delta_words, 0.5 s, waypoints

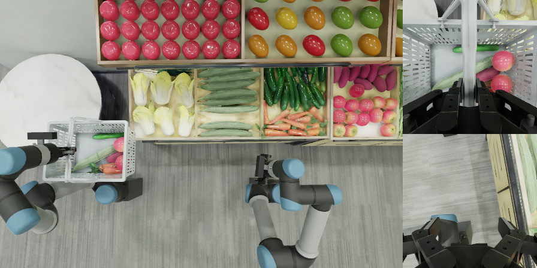R 272 1162 -14, -26 96 -3, 15 8 99, 85. L -539 953 70, 8 98 19, 100 -8 0, 17. Camera 1651, 0 99 14, 100 0 0

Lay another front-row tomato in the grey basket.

R right 0 tipaway 0 open 1 L left 67 up 32 near 13 tipaway 3 tipleft 1 close 17
